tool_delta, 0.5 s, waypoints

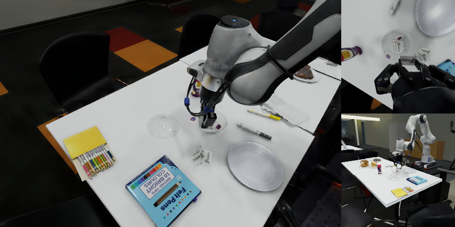R 154 504 472, 0 100 3, 1 3 -100, 53. Camera 597, 5 71 70, 100 -7 0

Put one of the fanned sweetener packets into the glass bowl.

R532470496496500481461
